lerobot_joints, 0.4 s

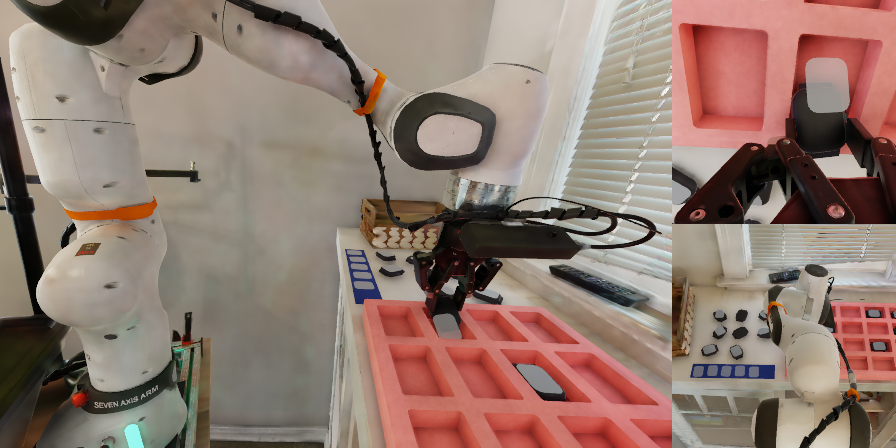R joints 1 -5 -24 -122 8 117 -101, 489 -179 53, 3 14 -99, -96 28 1, 44. Camera 150 -474 286, 39 89 -26, 92 -38 7
{"j1.pos": 1.2, "j2.pos": -4.8, "j3.pos": -24.4, "j4.pos": -121.9, "j5.pos": 8.2, "j6.pos": 116.7, "j7.pos": -101.2, "grip.pos": 50}

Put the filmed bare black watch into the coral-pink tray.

{"j1.pos": 1.1, "j2.pos": -5.4, "j3.pos": -24.2, "j4.pos": -122.7, "j5.pos": 8.0, "j6.pos": 117.8, "j7.pos": -99.2, "grip.pos": 4}
